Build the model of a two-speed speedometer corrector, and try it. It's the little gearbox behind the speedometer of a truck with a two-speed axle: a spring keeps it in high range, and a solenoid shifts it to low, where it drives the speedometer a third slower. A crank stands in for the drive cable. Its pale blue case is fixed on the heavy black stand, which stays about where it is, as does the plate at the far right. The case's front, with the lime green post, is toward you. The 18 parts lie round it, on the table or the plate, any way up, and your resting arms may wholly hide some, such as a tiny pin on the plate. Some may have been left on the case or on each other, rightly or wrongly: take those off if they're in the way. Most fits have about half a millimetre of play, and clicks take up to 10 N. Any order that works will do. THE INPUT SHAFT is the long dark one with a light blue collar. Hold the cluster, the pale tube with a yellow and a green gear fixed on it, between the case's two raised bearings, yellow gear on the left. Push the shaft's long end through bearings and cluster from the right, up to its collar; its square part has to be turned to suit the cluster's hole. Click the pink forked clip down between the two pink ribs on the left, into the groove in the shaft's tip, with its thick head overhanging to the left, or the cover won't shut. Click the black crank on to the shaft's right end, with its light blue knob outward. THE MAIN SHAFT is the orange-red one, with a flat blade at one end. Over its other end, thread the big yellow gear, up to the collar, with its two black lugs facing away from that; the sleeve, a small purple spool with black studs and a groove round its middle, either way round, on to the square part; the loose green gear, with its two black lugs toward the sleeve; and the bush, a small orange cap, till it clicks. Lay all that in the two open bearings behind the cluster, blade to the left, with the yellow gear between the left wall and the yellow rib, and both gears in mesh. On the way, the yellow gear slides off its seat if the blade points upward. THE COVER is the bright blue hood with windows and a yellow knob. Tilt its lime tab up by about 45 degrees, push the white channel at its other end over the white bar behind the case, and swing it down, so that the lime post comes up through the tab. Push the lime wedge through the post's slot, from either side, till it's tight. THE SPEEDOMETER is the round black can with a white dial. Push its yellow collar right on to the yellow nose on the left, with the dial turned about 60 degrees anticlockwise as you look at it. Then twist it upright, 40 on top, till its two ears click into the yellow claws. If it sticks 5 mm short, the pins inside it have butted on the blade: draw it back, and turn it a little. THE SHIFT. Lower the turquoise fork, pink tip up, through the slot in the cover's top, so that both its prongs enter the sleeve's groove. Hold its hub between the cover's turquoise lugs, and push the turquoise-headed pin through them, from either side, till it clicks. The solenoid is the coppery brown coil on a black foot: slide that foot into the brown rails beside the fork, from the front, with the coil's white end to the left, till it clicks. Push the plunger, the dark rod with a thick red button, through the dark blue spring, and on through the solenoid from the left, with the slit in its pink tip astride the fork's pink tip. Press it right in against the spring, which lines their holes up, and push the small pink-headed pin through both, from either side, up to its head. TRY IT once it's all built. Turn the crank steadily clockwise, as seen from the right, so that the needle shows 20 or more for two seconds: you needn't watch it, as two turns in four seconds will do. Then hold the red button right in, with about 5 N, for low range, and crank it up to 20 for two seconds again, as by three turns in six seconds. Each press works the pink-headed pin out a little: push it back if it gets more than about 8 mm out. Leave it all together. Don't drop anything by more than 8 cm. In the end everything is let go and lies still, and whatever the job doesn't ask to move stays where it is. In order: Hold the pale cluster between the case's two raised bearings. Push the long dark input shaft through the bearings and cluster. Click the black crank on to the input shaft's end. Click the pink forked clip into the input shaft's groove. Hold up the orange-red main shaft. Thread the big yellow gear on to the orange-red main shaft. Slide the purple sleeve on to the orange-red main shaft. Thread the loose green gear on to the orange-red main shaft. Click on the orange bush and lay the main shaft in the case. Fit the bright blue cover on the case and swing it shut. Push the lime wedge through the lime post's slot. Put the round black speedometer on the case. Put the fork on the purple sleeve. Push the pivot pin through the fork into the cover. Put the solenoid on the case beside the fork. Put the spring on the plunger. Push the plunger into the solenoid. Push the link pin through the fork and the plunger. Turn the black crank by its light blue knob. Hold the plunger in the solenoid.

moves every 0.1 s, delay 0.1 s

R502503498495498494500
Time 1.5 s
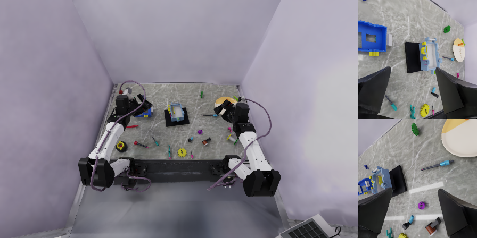C557 R567679390486549586584552484087 L450674391532545584579439503086

R505506496490497488500
R508507494485494483500
R510503493484492479500
R513504490483491478494
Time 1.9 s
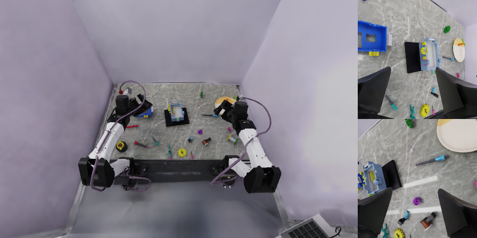C557 R568681389488560579589542481087 L450674391532545584579439503086

R515508487482490478494
R517511485480489479495
R518511484480488479500
R519510483480486480500
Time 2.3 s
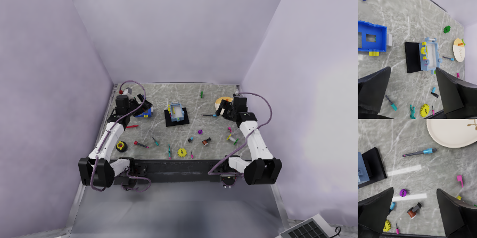C557 R571685386493575566596522485081 L450674391532545584579439503086

R519510482480485481500
R521511481479484482500
R522511481479484483500
R523511480479483485500
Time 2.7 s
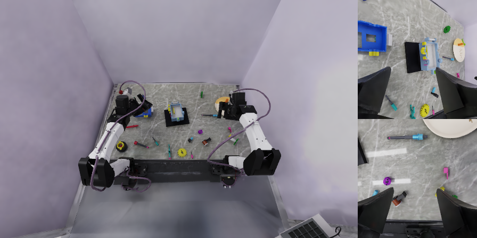C557 R576690382498588548600503498081 L450674391532545584579439503086

R522511479479482486500
R522510479479481487500
R522510479479481488500
R522511479478480490500
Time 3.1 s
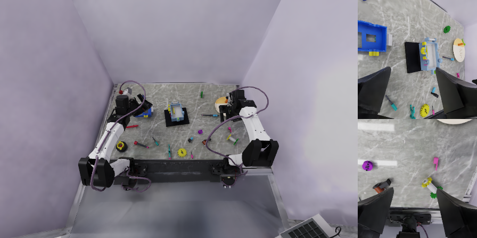C557 R581694378502595532599494512081 L450674391532545584579439503086

R522511479478480491500
R521512478478479492500
R521512478478478493500
R520511478478478495500
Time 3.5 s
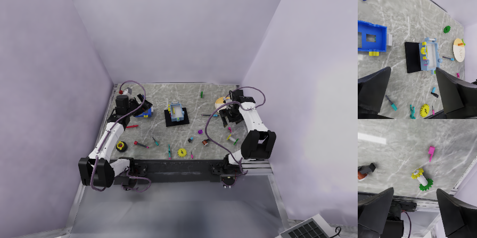C557 R586699373505599513595491531081 L450674391532545584579439503086

R521511479478478496500
R520512479478478498500
R519513478477477499500
R518513477476477501500
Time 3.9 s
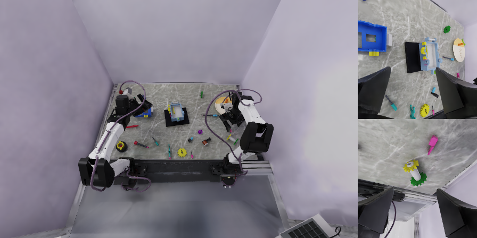C557 R592705368507600496587496549081 L450674391532545584579439503086

R517513477476477502500
R515513478477478503500
R513511479479480504500
R511508480481483504500
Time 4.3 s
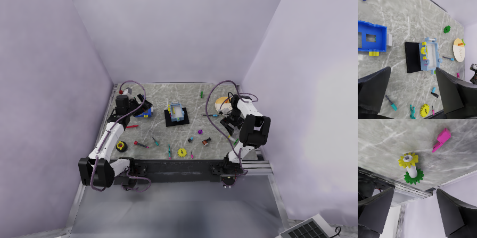C557 R596711364508597478575509566081 L450674391532545584579439503086

R509507481485488504500
R507505481488491503500
R505504482489494502500
R504505482490495502500
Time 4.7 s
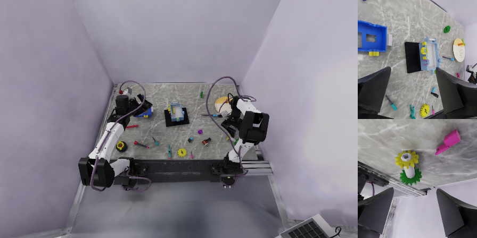C557 R598713363508596473570514570081 L450674391532545584579439503086

R503506483491496502500
R504507483491496502500
R503505485492497502500
R503503488493497501500
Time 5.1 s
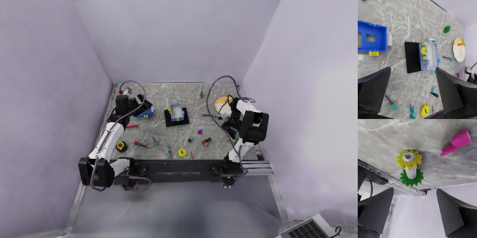C557 R599715361508595469568517572081 L450674391532545583579439503086

R502501489494498501500
R501500489494498501500
R501499489494498501500
R501499488494499501500
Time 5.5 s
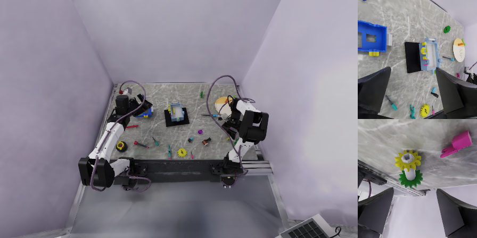C557 R599716361508595469567517572081 L450674391532545583579439503086

R501499489494499501500
R500498489494499501500
R500498492495500501500
R499498495
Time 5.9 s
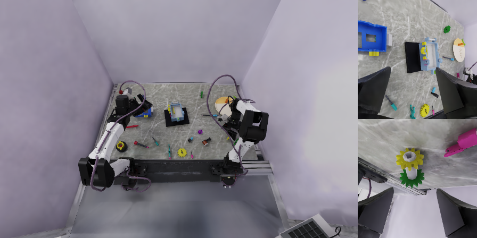C557 R599716359508594466566521572081 L450674391532545583579439503086

R499498497
hold
hold
R500500502
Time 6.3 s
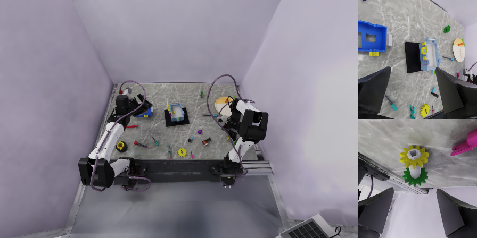C557 R599716357508593463566523571081 L450674391532545583579439503086

R500500503
R500500502
R500500502
R500500503
R500500502
R500500502
R500500502
R500500502
R500500502
R500500502
R500500502
R501500502
R501508497503500500500
R501514493503500501500
R500519489503500502500
R500514490503500502500
